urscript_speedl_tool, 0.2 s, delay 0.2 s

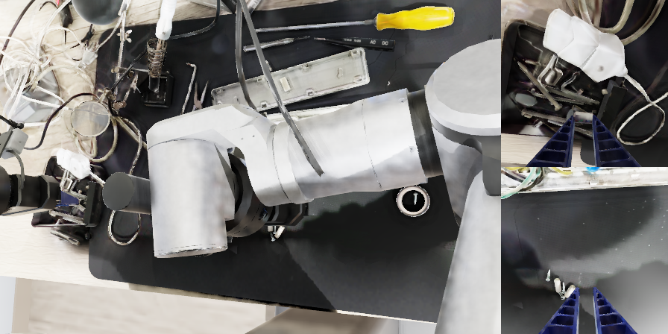R -215 650 12, -1 100 0, 100 1 1, 17. L -626 648 33, 1 100 0, 99 -1 13, 22. Camera 696, -38 92 11, 92 38 0

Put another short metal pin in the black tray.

speedl(in_tool([-0.002, -0.048, 0.002, -0.01, 0.00, 0.00]), a=5) # right
rq_move(214) # right
speedl(in_tool([-0.002, -0.001, 0.002, 0.00, 0.00, -0.04]), a=5) # left
rq_move(170) # left
